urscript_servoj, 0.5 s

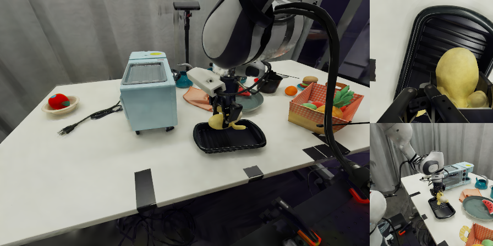R joints 56 13 -40 -139 16 148 93, 475 124 91, 0 1 -100, 100 1 0, 55. Camera 147 390 407, 72 -30 -62, -40 -92 -2
servoj([0.9708, 0.2188, -0.6944, -2.4241, 0.2816, 2.5832, 1.6157])
rq_move(97)

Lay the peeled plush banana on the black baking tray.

servoj([1.0020, 0.1969, -0.7265, -2.4454, 0.2394, 2.5856, 1.6686])
rq_move(209)
